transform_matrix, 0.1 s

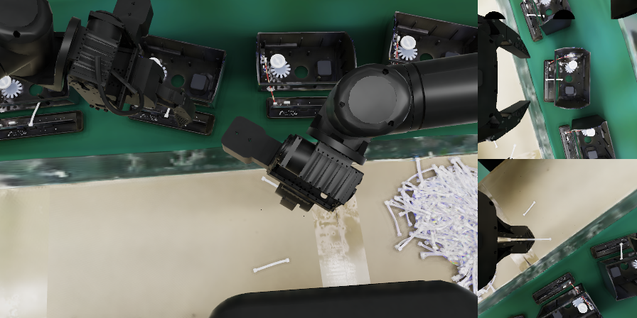R 260 -63 79, 0 -1 -100, 81 -59 1, 4. L 419 178 100, -1 0 -100, -29 -96 0, 108. Camera 149 43 778, 25 -2 -97, -8 -100 0
right matrix: 0.587 0.809 0.004 0.260 0.809 -0.587 -0.008 -0.063 -0.004 0.008 -1.000 0.079; gripper: 0.004
left matrix: 0.957 -0.291 -0.005 0.419 -0.291 -0.957 -0.002 0.178 -0.004 0.004 -1.000 0.100; gripper: 0.108

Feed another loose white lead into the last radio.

right matrix: 0.707 0.707 0.002 0.284 0.707 -0.707 -0.009 -0.075 -0.005 0.007 -1.000 0.083; gripper: 0.000
left matrix: 0.956 -0.293 -0.006 0.419 -0.293 -0.956 -0.003 0.178 -0.005 0.005 -1.000 0.100
